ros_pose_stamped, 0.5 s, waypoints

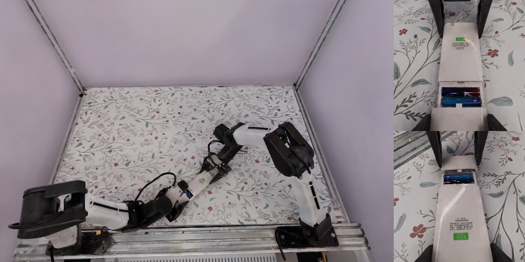R 235 -59 19, -53 64 -56, 77 64 1, 54. L 150 45 26, 53 -60 -60, -76 -65 -2, 54. Camera -116 -2 889, 55 -2 -83, -3 -100 1
right_pose: {position: {x: 0.2346, y: -0.0587, z: 0.0193}, orientation: {x: -0.374, y: -0.799, z: -0.202, w: 0.425}}
right_gripper: {position: 0.0543}
left_pose: {position: {x: 0.1499, y: 0.0454, z: 0.0261}, orientation: {x: 0.810, y: -0.380, z: 0.409, w: 0.180}}
left_gripper: {position: 0.0540}

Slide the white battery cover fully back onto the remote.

right_pose: {position: {x: 0.2346, y: -0.0588, z: 0.0193}, orientation: {x: -0.374, y: -0.799, z: -0.202, w: 0.425}}
right_gripper: {position: 0.0136}
left_pose: {position: {x: 0.1564, y: 0.0328, z: 0.0241}, orientation: {x: 0.809, y: -0.383, z: 0.408, w: 0.181}}
left_gripper: {position: 0.0133}
